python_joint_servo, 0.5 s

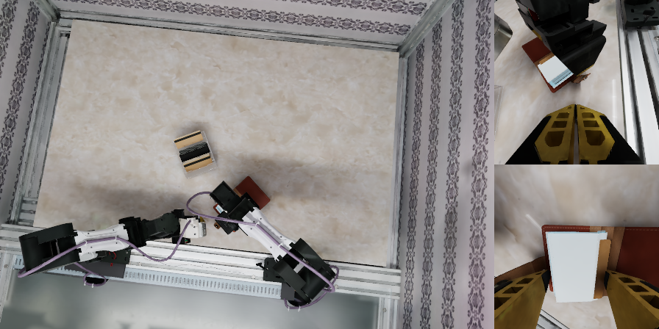R joints 50 87 43 -37 -2 2, 156 -101 20, 7 13 -99, 76 -65 -3, 70. L joints -66 81 17 24 4 13, 112 0 35, 23 -73 -64, -97 -18 -14, 0. Camera 55 -150 1451, 18 2 -98, 11 -99 0
right.servo_j([0.879, 1.513, 0.745, -0.651, -0.033, 0.038])
right.gripper.move(0.070)
left.servo_j([-1.147, 1.415, 0.299, 0.421, 0.069, 0.229])
left.gripper.move(0.000)

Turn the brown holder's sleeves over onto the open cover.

right.servo_j([0.877, 1.512, 0.735, -0.637, 0.004, 0.034])
right.gripper.move(0.081)
